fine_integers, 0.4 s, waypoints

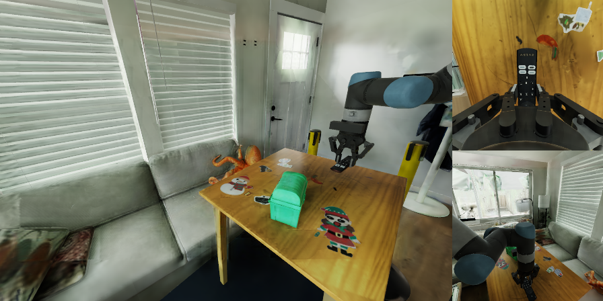R 447 -175 71, 0 0 -100, 99 -13 0, 34. Camera 342 529 356, 69 -63 -36, -69 -72 -5
44703,-17509,7133,23558,20716,-8,3363

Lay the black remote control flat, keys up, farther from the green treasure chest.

38162,-21270,3326,23554,20698,19,29
